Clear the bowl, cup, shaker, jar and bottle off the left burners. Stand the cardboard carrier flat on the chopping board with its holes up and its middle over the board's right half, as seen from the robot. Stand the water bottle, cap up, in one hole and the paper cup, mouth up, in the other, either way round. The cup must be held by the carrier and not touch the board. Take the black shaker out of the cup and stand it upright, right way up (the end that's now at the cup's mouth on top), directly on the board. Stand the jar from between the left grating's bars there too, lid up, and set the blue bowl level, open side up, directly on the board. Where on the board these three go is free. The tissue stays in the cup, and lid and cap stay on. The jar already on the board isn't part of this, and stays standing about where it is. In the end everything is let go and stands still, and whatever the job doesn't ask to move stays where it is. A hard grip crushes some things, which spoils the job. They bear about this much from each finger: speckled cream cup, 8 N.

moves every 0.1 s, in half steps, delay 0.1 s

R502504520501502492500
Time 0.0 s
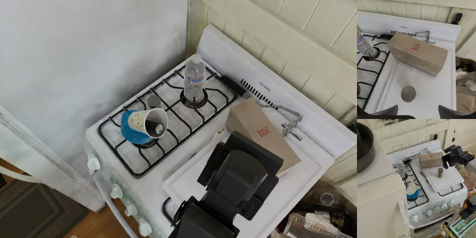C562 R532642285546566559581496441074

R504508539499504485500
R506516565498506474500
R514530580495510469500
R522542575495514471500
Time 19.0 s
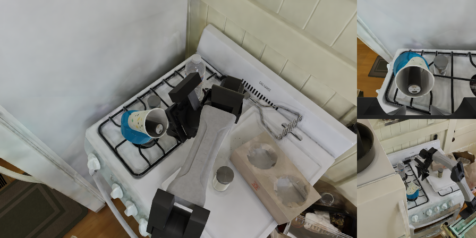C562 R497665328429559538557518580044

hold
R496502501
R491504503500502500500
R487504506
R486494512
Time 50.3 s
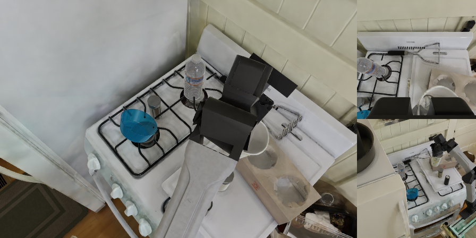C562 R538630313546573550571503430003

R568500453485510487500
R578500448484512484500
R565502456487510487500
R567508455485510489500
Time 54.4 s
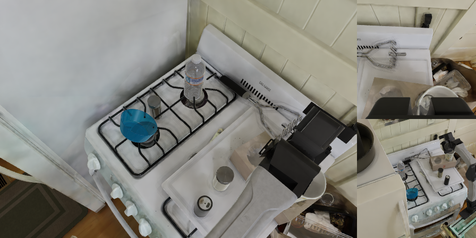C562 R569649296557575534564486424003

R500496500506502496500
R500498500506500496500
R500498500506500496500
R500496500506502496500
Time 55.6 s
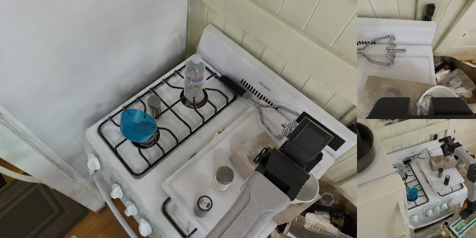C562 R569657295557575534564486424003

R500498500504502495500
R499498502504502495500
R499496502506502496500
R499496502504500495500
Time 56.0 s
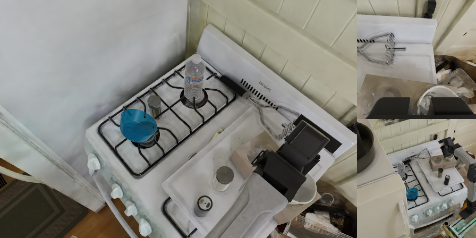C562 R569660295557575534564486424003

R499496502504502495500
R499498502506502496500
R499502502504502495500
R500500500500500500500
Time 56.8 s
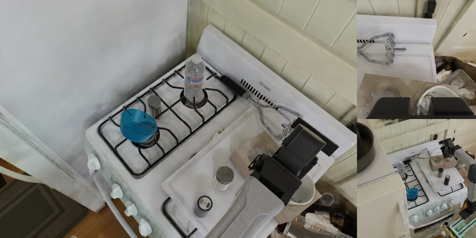C562 R569661295558573535564486424003

R500500500500500500540
R500500500500500500529
R500500500500500500508
hold
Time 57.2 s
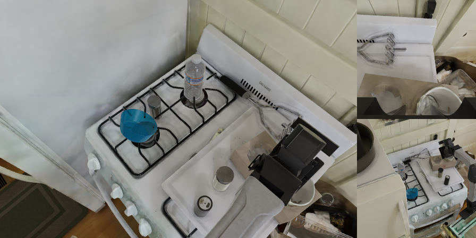C562 R569661295558573535564486424045

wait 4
R493482496
R486464491
R473444493501500503500
R459430497
R439446518503500509500
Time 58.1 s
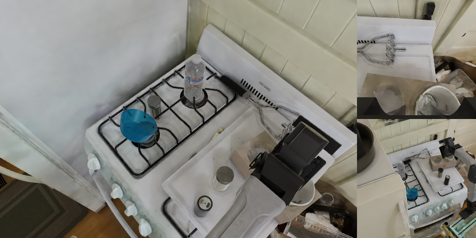C562 R568656295558574535564487424045

R423472536505498516500
R414492550505498523500
R414510552502500526500
R417520553501502528500
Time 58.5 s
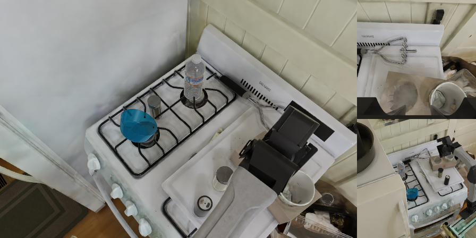C562 R558650302552575540566493425045

R417530555499504529500
R436530534498504525500
R434526533499504523500
R429522531499504523500
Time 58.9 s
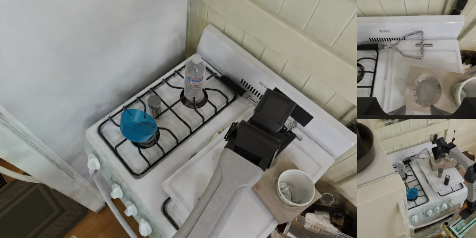C562 R548653309544580540567500426045

R419520543498504525500
R434518535498504518500
R431520532498504520500
R426520526495506522500
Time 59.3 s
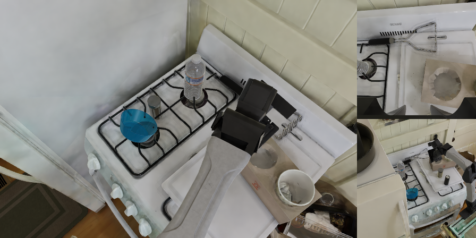C562 R538654315537583541567506426045

R415518535496506524500
R432516528496504518500
R425518524496504520500
R424516521495506522500
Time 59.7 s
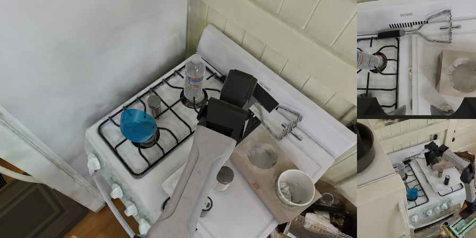C562 R528655320531586540566511426045

R414514526495506522500
R430512521494504517500
R425514518494504519500
R421514516494506519500
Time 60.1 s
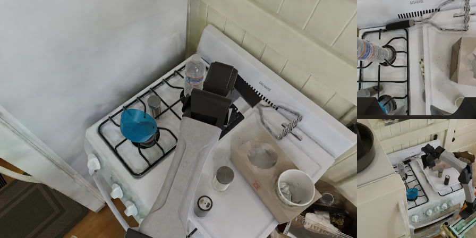C562 R518655324524589539565515425045

R410514519493508521500
R428514514493506516500
R422512512493506516500
R420512507490508518500
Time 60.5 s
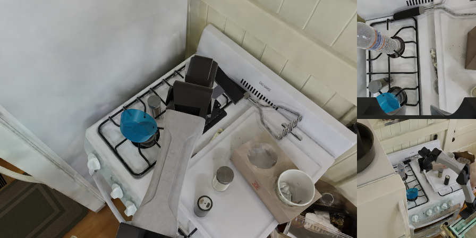C562 R507656327519591538563518425045

R409512508489508520500
R427512505491506516500
R426514501491506516500
R432514497489508513500
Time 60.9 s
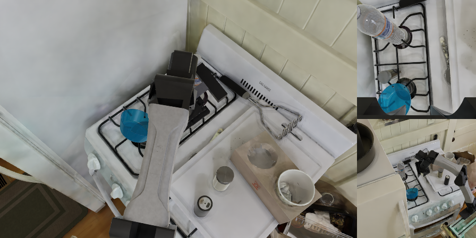C562 R496656329513593535561520423045

R433512499489508513500
R435510500490506511500
R443512500492504512500
R461520498489506509500
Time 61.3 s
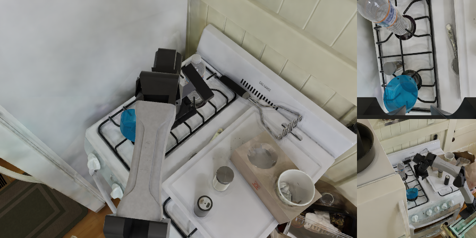C562 R488656329509594532558521422045

R473524500489506507500
R479528501488504504500
R477530501488502504500
R477526501488502504500
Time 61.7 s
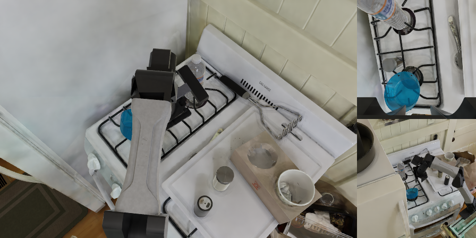C562 R486659330508595529557519420045

R477524501491502503500
R479522501491502503500
R482518498492502504500
R484514499493502502500
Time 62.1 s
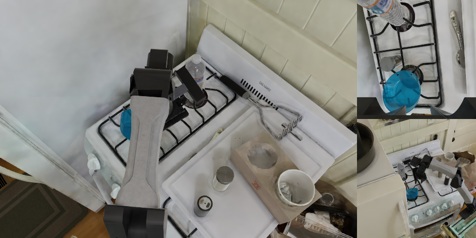C562 R484661330507596526556518419045

R486512498
R486510498
R488510498
R488510498
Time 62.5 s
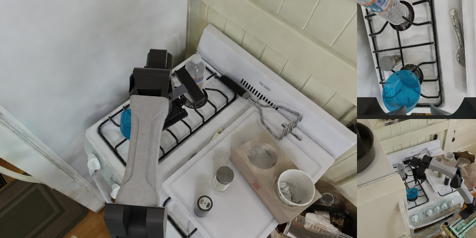C562 R484661330507597525556517419045

R490510499
R494506500
hold
hold
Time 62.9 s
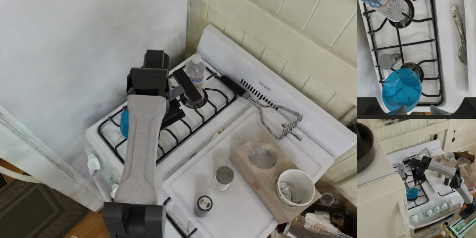C562 R482662330507597524555516418045

hold
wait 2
R501522503
R501544504498500499500
R500566506
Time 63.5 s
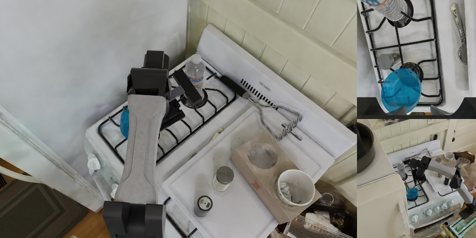C562 R482667329506598520555513418045

R499556510503502499500
R498532518509502499500
R497514522515502499500
R497508522516500497500
